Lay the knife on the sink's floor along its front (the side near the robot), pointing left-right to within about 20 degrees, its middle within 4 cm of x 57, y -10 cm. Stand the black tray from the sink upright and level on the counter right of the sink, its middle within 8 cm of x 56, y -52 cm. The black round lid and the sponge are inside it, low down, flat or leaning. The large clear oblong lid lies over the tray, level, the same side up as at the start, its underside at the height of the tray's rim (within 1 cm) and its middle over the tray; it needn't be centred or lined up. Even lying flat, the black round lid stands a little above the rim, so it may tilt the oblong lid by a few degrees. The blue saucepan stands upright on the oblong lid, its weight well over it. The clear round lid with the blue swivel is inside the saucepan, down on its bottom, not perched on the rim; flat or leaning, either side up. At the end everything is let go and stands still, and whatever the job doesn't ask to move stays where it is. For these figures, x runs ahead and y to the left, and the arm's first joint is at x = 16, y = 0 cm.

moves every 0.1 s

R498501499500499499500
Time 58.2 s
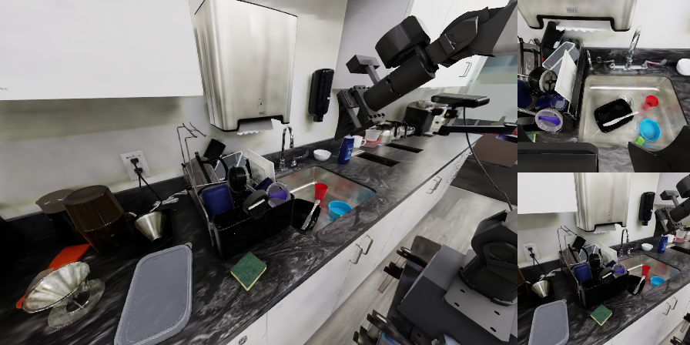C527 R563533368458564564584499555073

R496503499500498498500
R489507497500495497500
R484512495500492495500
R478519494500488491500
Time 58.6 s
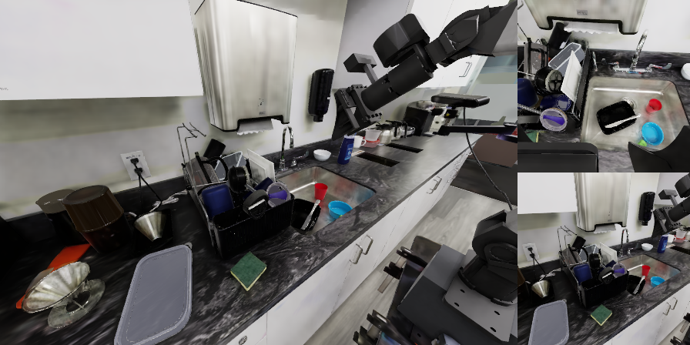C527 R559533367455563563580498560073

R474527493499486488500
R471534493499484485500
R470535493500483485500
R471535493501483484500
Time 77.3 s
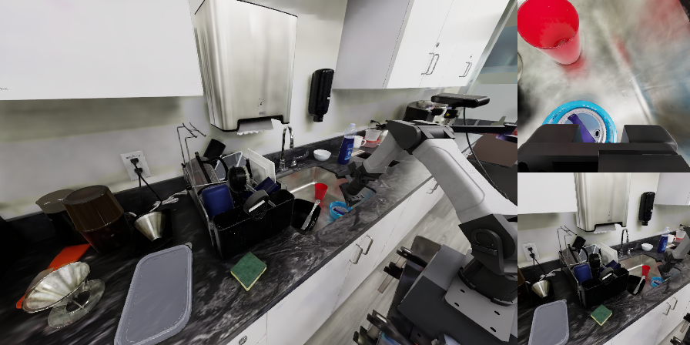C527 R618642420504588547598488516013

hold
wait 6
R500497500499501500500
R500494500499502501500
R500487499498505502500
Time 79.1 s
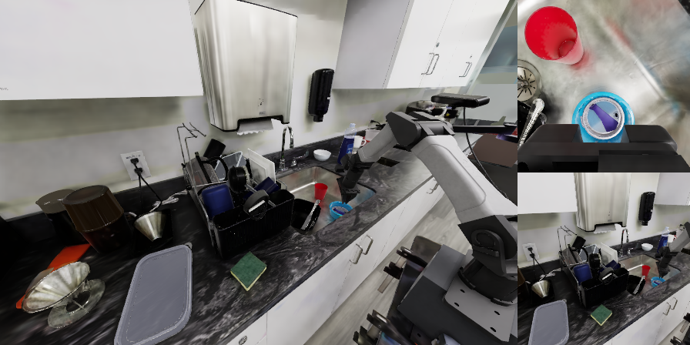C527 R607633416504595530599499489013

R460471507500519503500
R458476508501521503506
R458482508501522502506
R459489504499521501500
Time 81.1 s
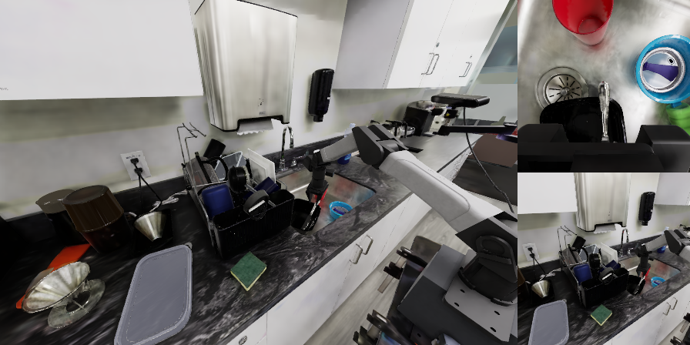C527 R569634416515597518579499438030

R497502497
R498502496
R499501496
R499501496
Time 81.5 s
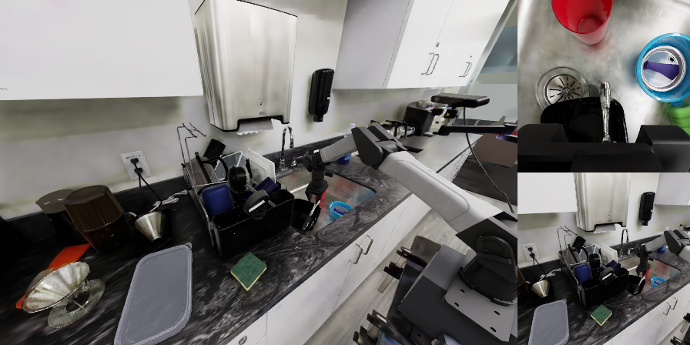C527 R569634416515597518578499437030

R499501496
R499501496
R499501497
hold
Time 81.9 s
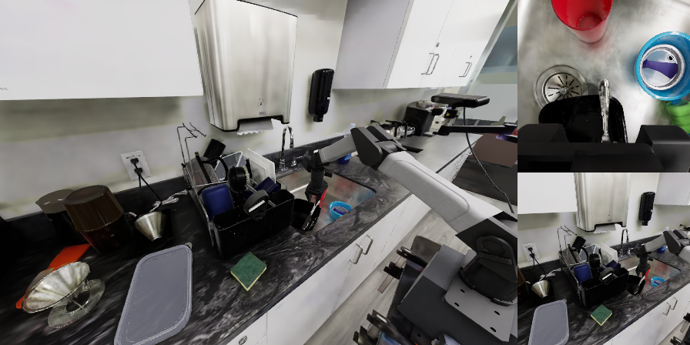C527 R568634415517597517578498438030

hold
hold
hold
R501502500
R501504501
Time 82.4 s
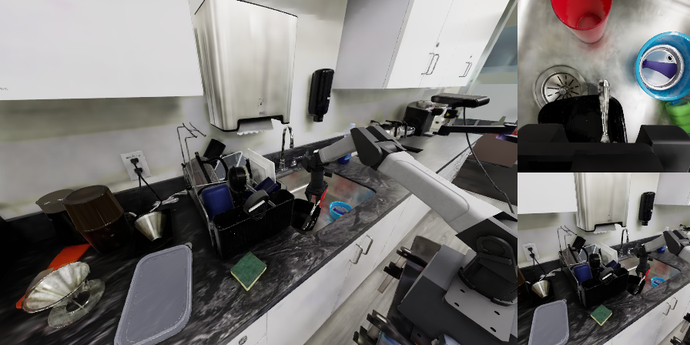C527 R568635415517597517578497438030

R501510502500499500500
R502514503500498500500
R503519504500497500500
R504520506500496500500
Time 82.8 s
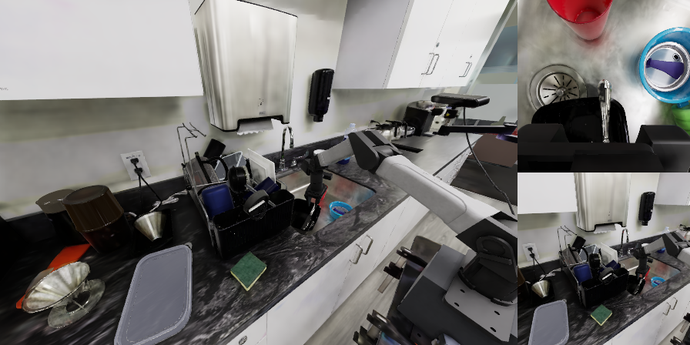C527 R568640416517597517579497438030

R503514505500496500500
R504511505501497500500
R504508505501497501500
R503507506501497501500
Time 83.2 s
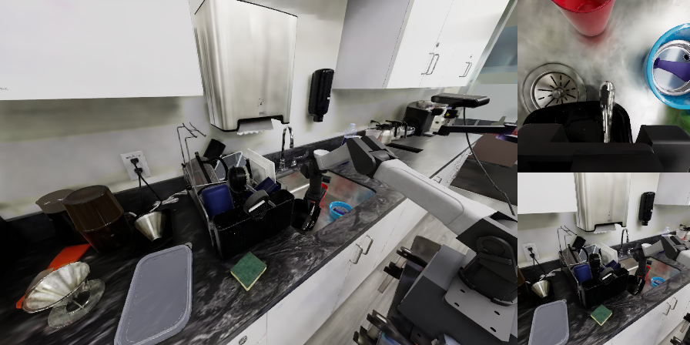C527 R568644416517597517580497440030

R504507504
R505508504
R506508504
R506506504
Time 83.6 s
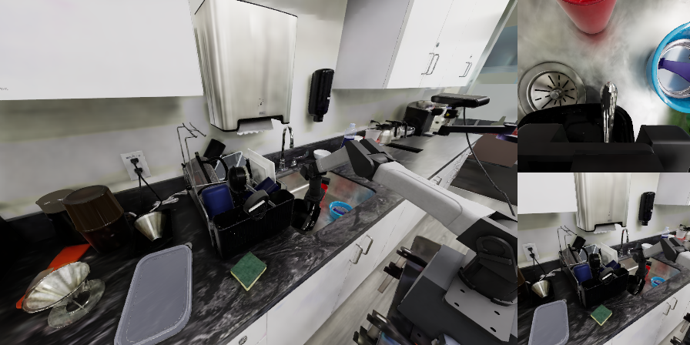C527 R568647416517597517580496441030

R506505505
R507505505
R507504505
R507502504
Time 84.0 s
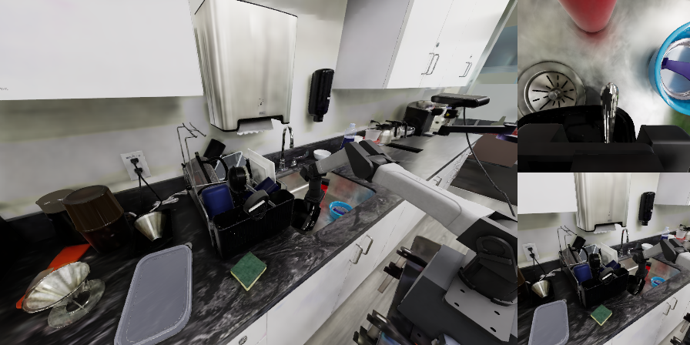C527 R568648416517597517581496441030

R507501504
R506499505
R506499505501499501470
R506499505501499501470
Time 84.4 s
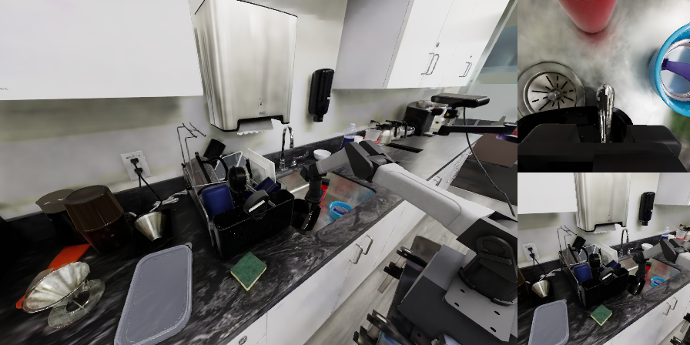C527 R569648417517597518581497441013

R505500503501500501483
R504500501500500501490
R502500499499500501490
R500500497499500500490
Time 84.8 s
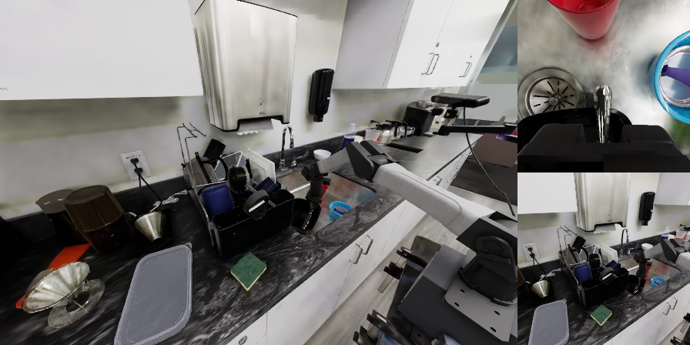C527 R570648418516597519581498441010

R500500497
R500500497
R500500497
R500500497
R500500497
R500500497
R499500498
R500500498
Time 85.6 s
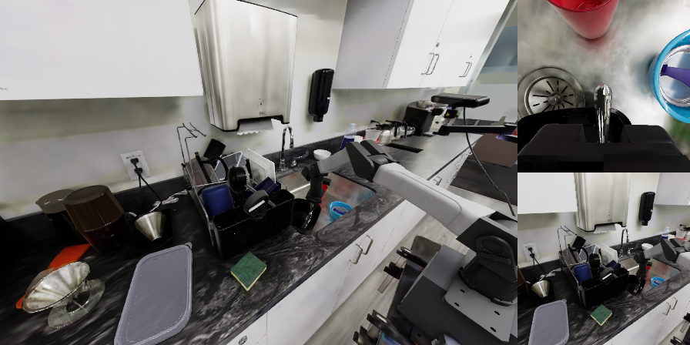C527 R570648418516597519581498441010

hold
R499497498
R499494499
R499485501
R498476502
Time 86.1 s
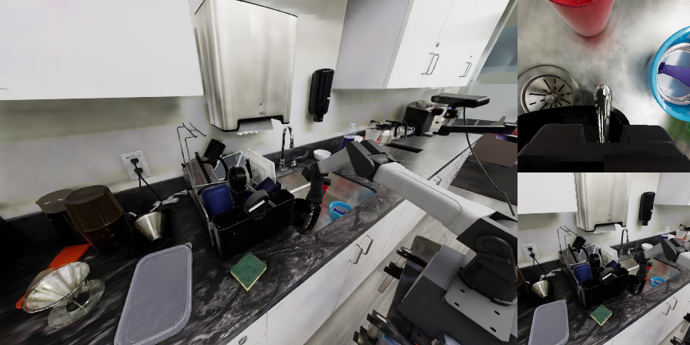C527 R571648416517597517581496441010

R497463506
R494450512503500502490
R493445517506500503490
R493444520508501504490
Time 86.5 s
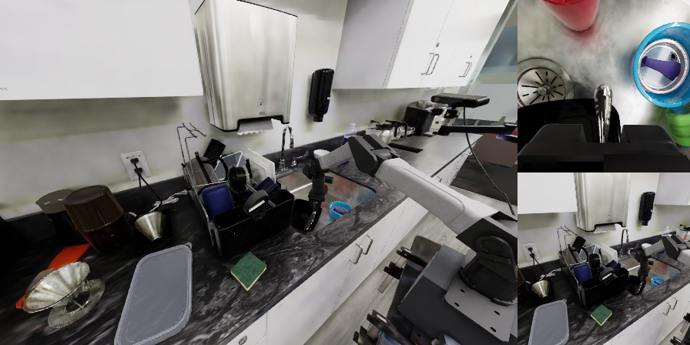C527 R572641413519598512581491442010

R496452513507501504490
R500460504505502504490
R506471491502504505490
R510476483501506506490
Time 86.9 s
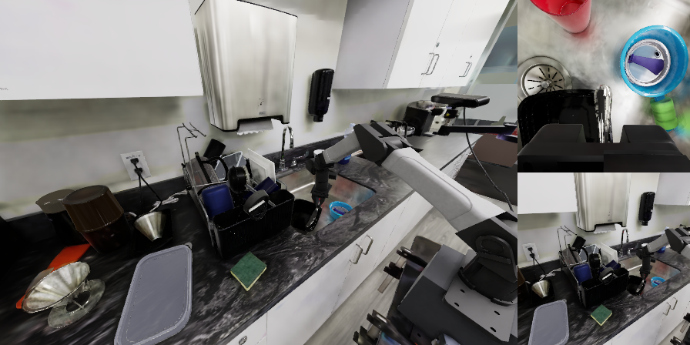C527 R574635407517598510580492441010

R509478484502507506490
R508479485502508507490
R507480485502508507490
R503481492503507506490
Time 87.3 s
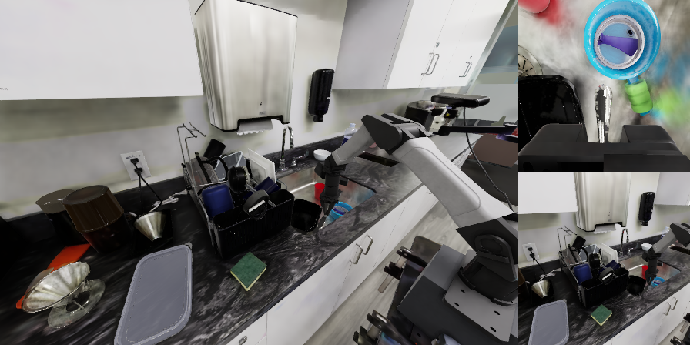C527 R580634395514599503576491436010

R501486499504507506490
R499491505504507506490
R498497508503507506490
R497502511503507506490
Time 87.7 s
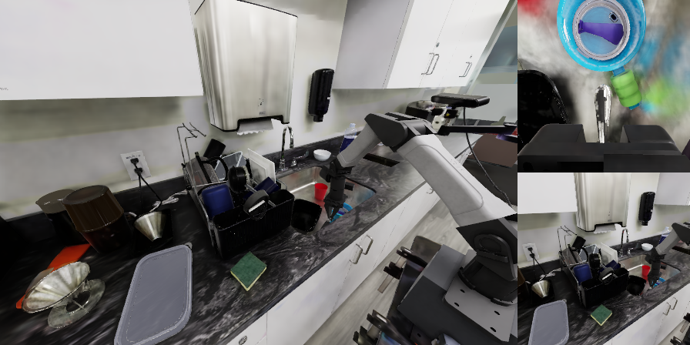C527 R581636391510599500573492432010

R495513515503506506490
R495524511501506505490
R496529508500505504490
R496528508500504503490
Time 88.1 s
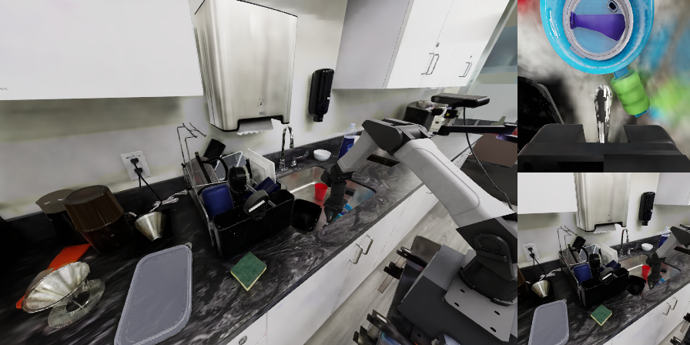C527 R581643390507600498570493429010

R495520514503503502490
R494513520505503502490
R495510520505502502490
R495510518504502501490
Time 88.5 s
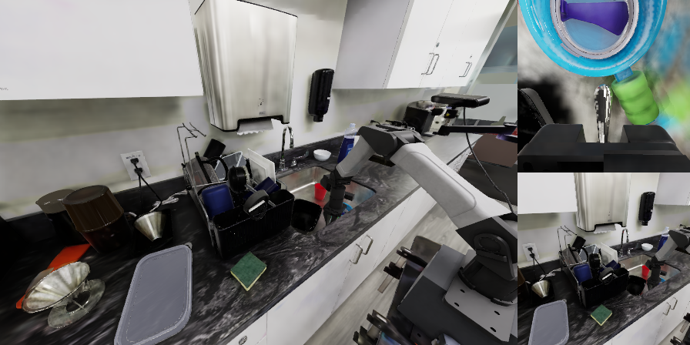C527 R581648390506600498570494429010

R496510516504502501490
R496510515504502501490
R496508515504502501490
R496508516503502501490
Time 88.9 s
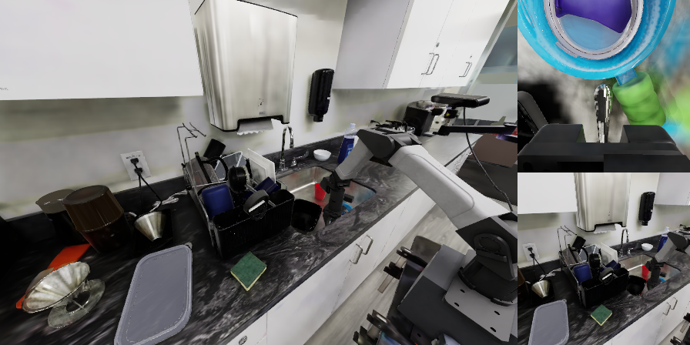C527 R581651390506600498570494428010

R496508516504502501490
R496505516504502501490
R496503515504502501490
R496502514503502501490
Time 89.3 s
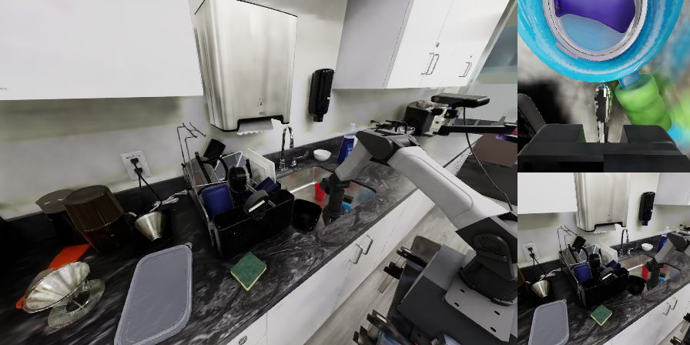C527 R581652390506600498569494428010

R497502514503502501490
R497502515503502501517
R496501515503502501517
R497500511503501501516
R499500506
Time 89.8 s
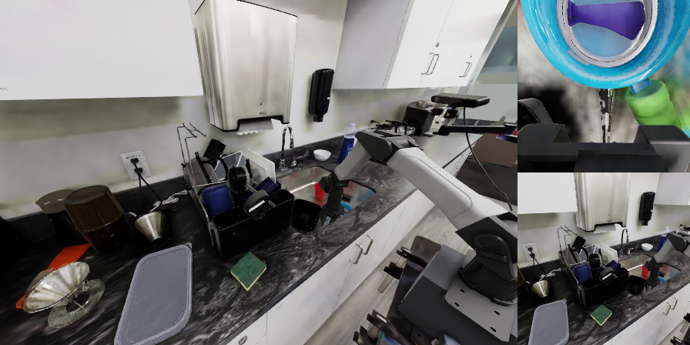C527 R580652394505600500569497427027

R500502501
hold
hold
hold
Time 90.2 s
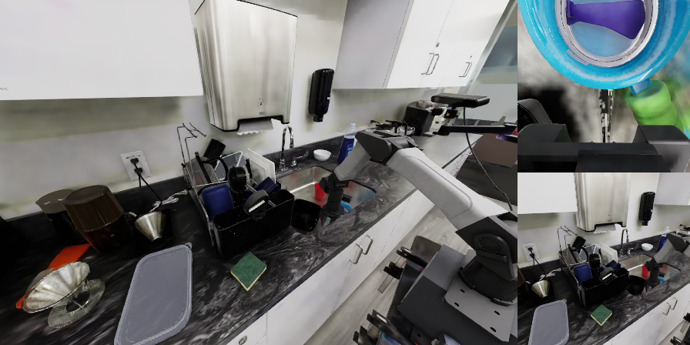C527 R580653394505600501568497427027

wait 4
R500496501
R500493501
R500485502
R499476503
R498461506
R497447512
R495440518505499502500
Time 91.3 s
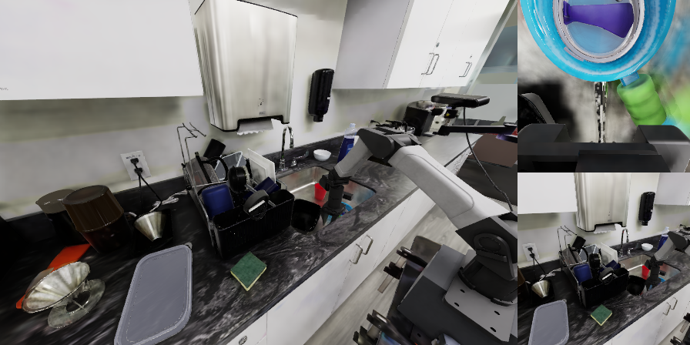C527 R580647393506600497568494427027

R494442518506499504500
R492454513507497507500
R491463508507494510500
R489472502508490514500
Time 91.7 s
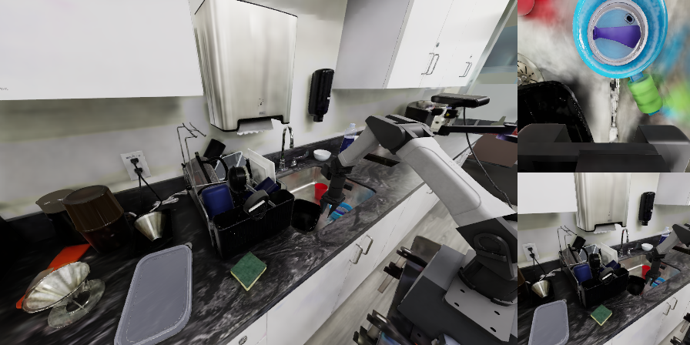C527 R578636398499600504569504428027

R488476502509487516500
R490479499506489512500
R489480499507489512500
R488480502509488512500
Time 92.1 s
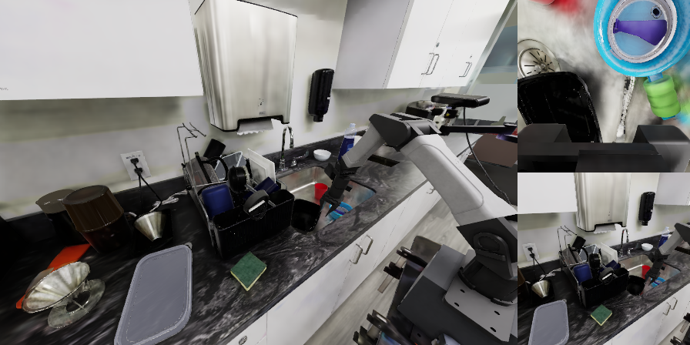C527 R575635398484598510573519434027

R489480501509488512500
R490479501510488512504
R489479501511487512505
R491480500508489509500
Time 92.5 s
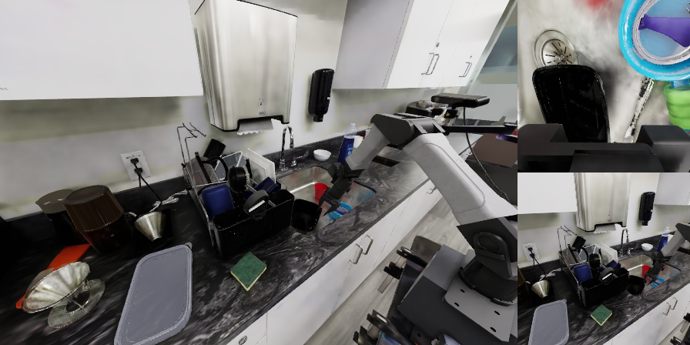C527 R572635399471594517575533443030

R492481500506491507500
R494481501507492506500
R496482501506494504500
R498483498504496502500
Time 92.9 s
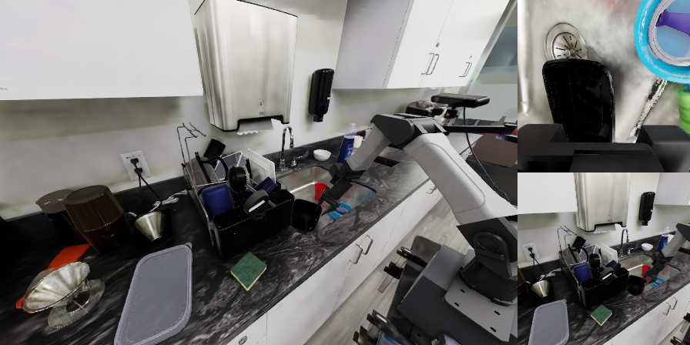C527 R571634399465592518576539448030

R499483500503497501500
R499483501503497501500
R499483502504497500500
R499485502503498500500
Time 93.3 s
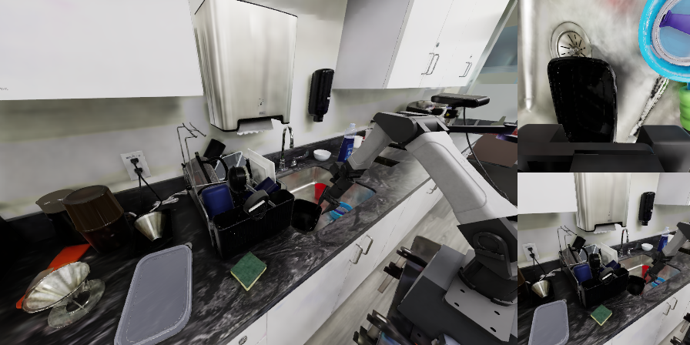C527 R570631400464591520577541451030

R500491501
R500498499
R500502496
R500503496
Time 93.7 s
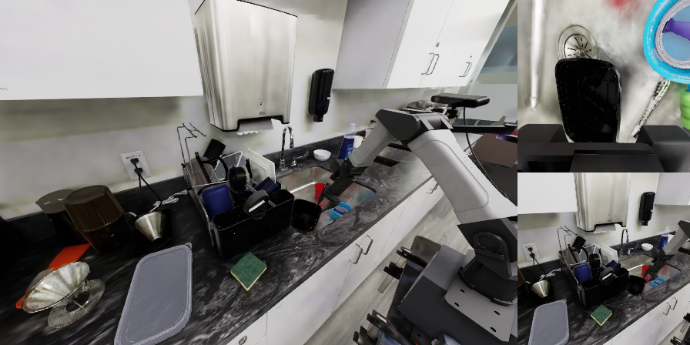C527 R570629400464591521577542452030

R500502497
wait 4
R500503500
R500506500501500501500
R500514499502500503500
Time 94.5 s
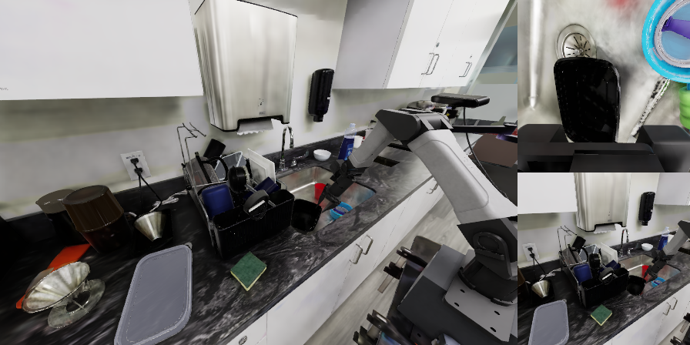C527 R570630400463590522577543452030

R500521498502501504500
R501531495501501505500
R503541490499501506500
R502546486496501505500
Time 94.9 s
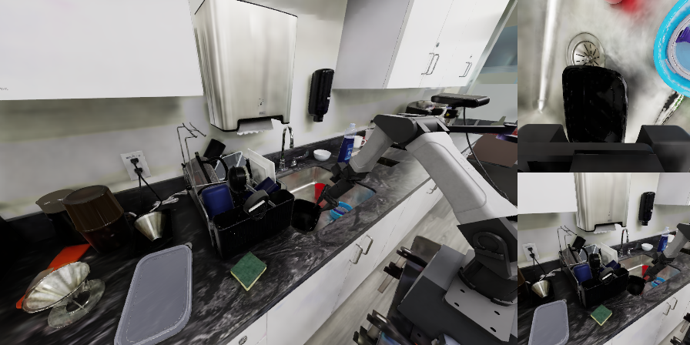C527 R570634403458586529574551456030

R500545484495501504500
R499532488496501503500
R496526493496501502500
R495523497497501501500
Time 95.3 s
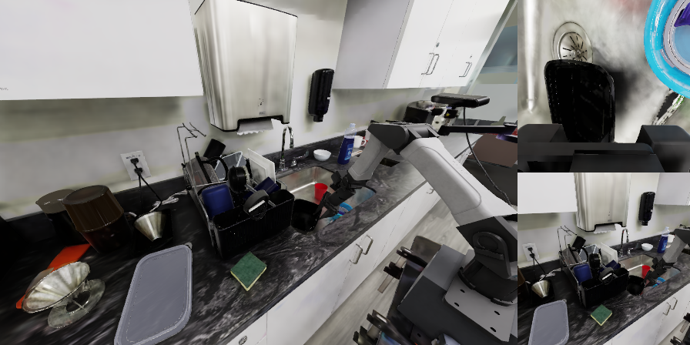C527 R570641400457586527573551455030

R494524500497502501500
R494520501
R494517503
R493517504
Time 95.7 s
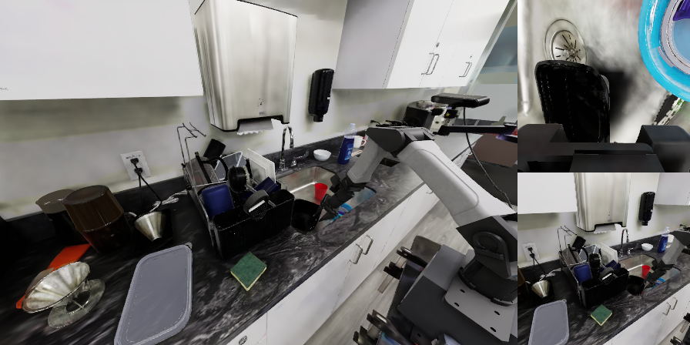C527 R570644401457586526573551454030

R493519504
R493519502
R492519500
R492518500
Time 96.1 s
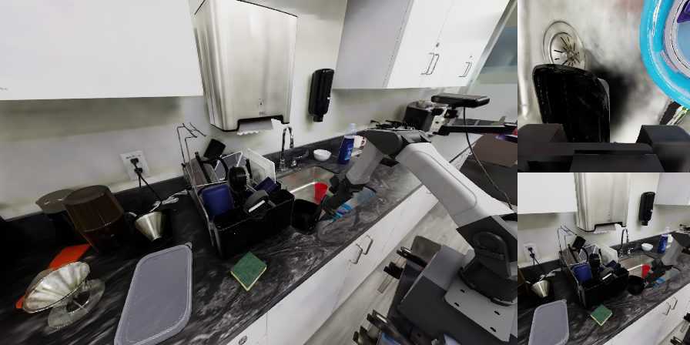C527 R569646402457586527572551453030

R492516500
R494515500
R494514500
R495513500
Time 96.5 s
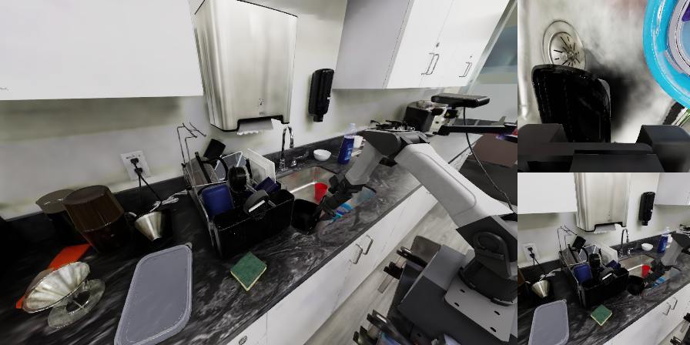C527 R569647402456586527572551453030

R495513499499500500469
R495514499499500500469
R496512497499500500483
R498509497498501499494
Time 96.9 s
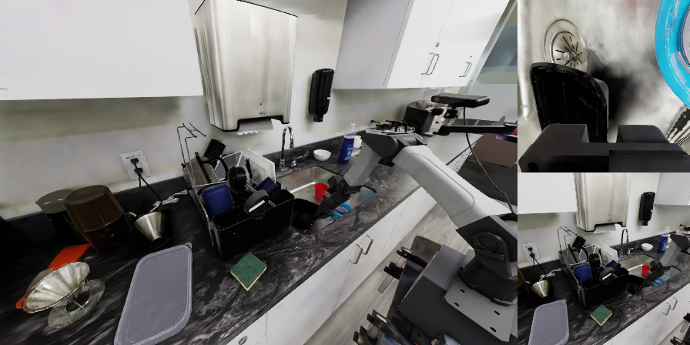C527 R567648403455585528572553454006

R501508495498501499494
R502508494498501499494
R503508494
R503507494
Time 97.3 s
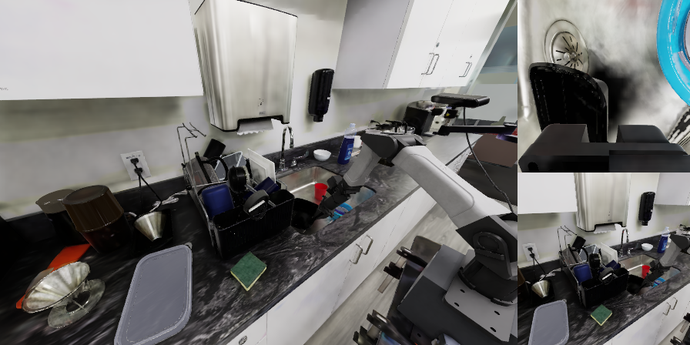C527 R567648404455585528571553454006

R503507494
R503507494
R503507494
R503507494
R503507494
R503507494
R503505494
R503503494
R503496494499500500494
R502489494500500501494
R502477494501500503494
R503465494502500504494
R502448499503500505494
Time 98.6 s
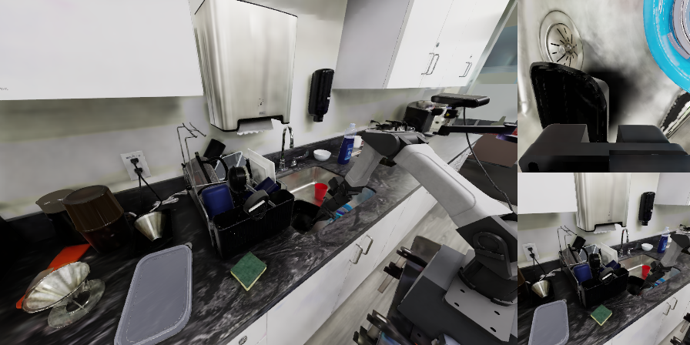C527 R567647399454585525571552452006

R500432508505500505494
R498415515507499506494
R497428519509500506495
R498425517509500506495
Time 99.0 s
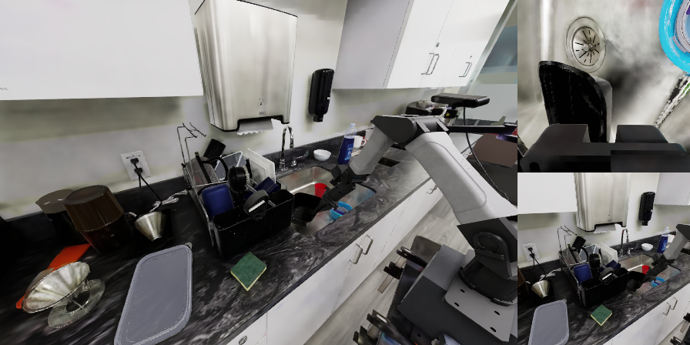C527 R566631400453584527570554453005

R506425510506503504495
R512417507504506504495
R511431513506506504495
R521433517507512503495
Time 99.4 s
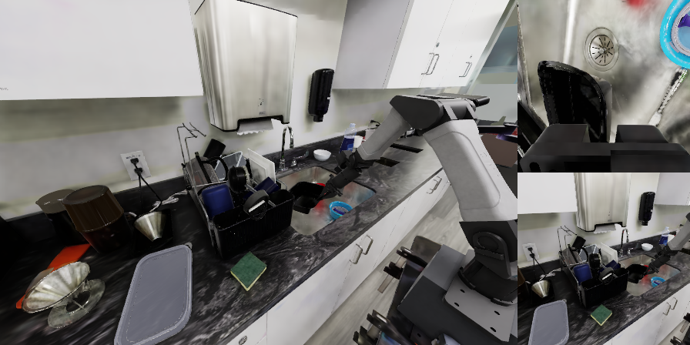C527 R568614401453583529567555451005

R530438512504517501495
R539443510502521500495
R543445516504523499495
R545454518504523499495
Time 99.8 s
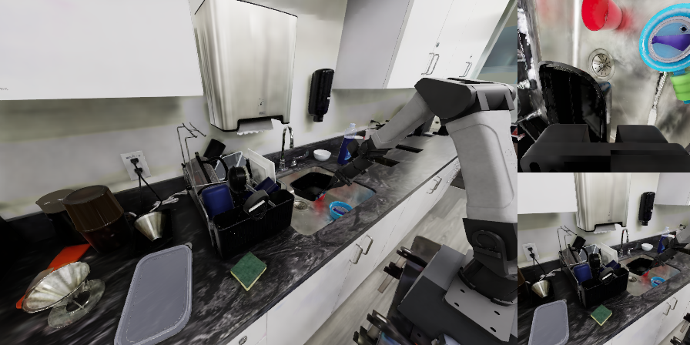C527 R577602404460584537557554438005

R546463515503523499495
R548471515502523499495
R549475515502523499495
R549477517503523499495
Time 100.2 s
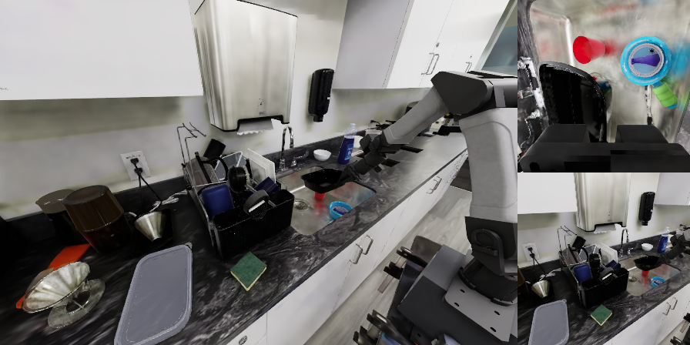C527 R591599409471585543543552426005

R549477519504522498495
R550477520505522498495
R550476523506521498495
R551476525507522498495
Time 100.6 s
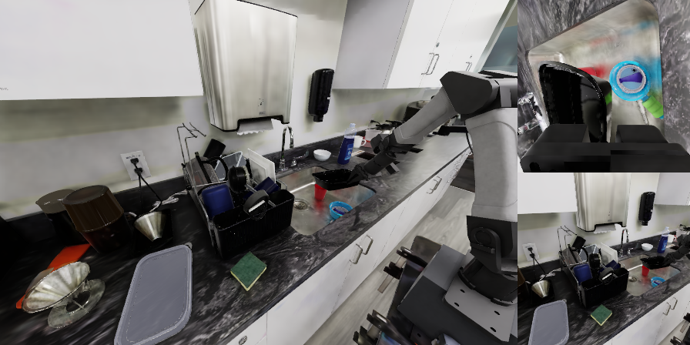C527 R604599412482587546527550417005

R552476528507522498495
R552479527507522499495
R552483526506522499495
R552489523505522499495
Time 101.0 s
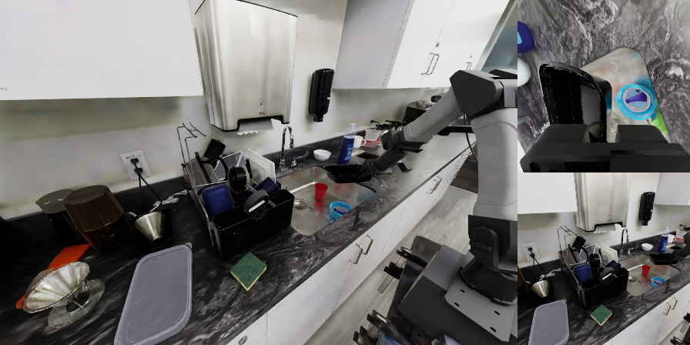C527 R618597419494585552510552415005

R552491521504522499495
R553490522504522499495
R553487523505522499495
R554487522506522499495
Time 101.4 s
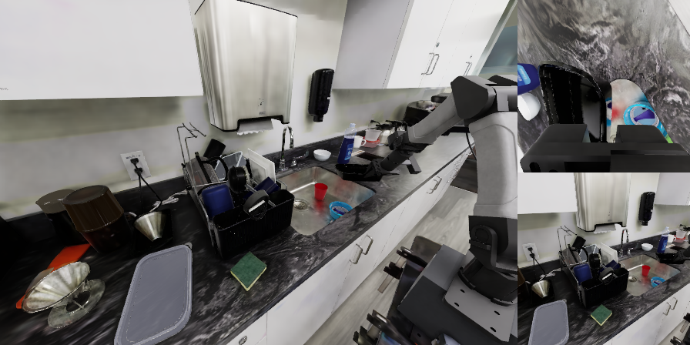C527 R631598425505585553492553416005

R550487519506521499495
R540488515505516499495
R535487513505514499495
R532486513505512499495
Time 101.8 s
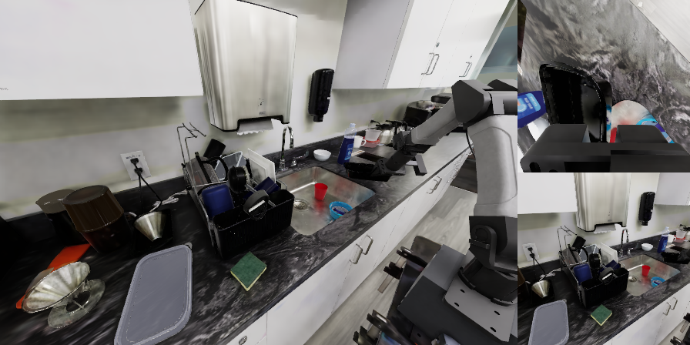C527 R641599428513584553480554419005

R531485512505511498495
R530485510505510498495
R527486509504509498495
R524486508504508499495
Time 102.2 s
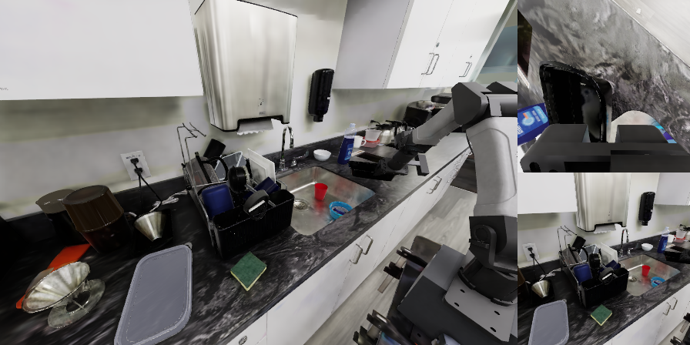C527 R646599431518583553473556421005

R522486507504507499495
R520487505504506499495
R520487505503506499495
R521487506503506499495
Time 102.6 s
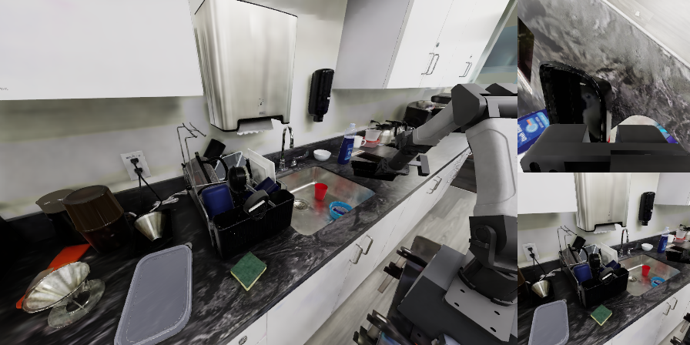C527 R648599432521583552470556423005

R520486506504505499495
R517486504504504499495
R515486502503503499495
R513486503503502498495
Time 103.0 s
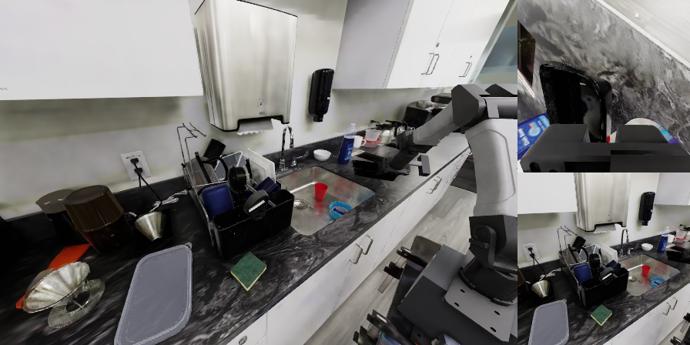C527 R649599432522583552468556424005

R513486503503502498495
R513487503503502498495
R511487503503502499495
R508489502
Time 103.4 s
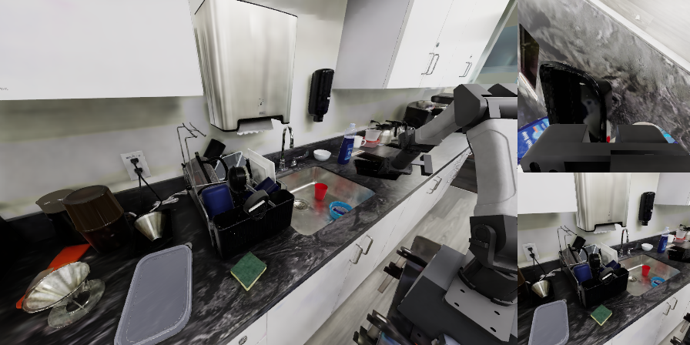C527 R652598433523582552467557425005

R503490502
R500492502
R499492502
R499492502
R499492502
R499492502
R500493502
R500493502
R499493502
